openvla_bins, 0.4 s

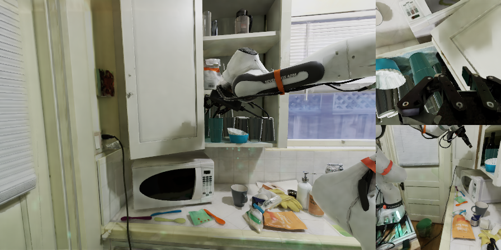R 115 -56 877, -31 63 72, -92 -40 -4, 37. Camera 563, -2 -100 -9

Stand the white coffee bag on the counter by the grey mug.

140 91 131 149 109 124 134
